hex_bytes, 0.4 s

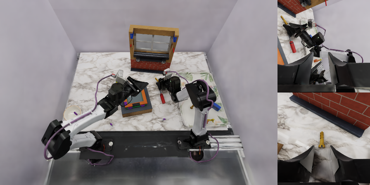R 165 930 625, -48 33 82, 87 2 50, 41. L 33 685 440, 65 12 75, 33 -94 -14, 40. Camera 949, 0 87 50, 100 0 0

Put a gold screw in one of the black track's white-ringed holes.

7F17F78058017EE803FFF80080080080080080084D
